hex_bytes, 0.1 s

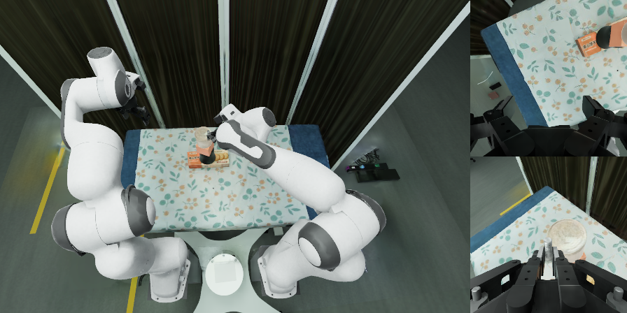R -84 882 581, -64 73 25, 55 20 81, 10. L -390 821 611, 0 100 0, 95 0 -33, 85. Camera 1238, 2 88 48, 100 -2 0

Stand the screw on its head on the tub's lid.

80983885580382F752FFC800800800800800800000
